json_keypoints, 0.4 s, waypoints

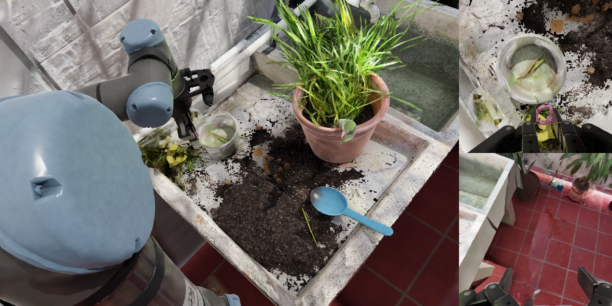R 368 -371 413, 47 -2 -88, -1 -100 2, 88. L 469 462 114, 6 5 -100, -81 -58 -8, 25. Camera 80 -2 753, 45 42 -79, 44 -87 -22
{"right": {"points": [311.8, -368.7, 518.8, 368.8, -317.5, 411.9, 368.2, -425.0, 414.1]}, "left": {"points": [462.3, 456.6, 233.4, 451.0, 449.2, 112.0, 487.7, 475.7, 115.5]}}

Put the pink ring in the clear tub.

{"left": {"points": [519.9, 423.8, 185.3, 512.4, 416.5, 65.3, 526.7, 430.9, 65.3]}}
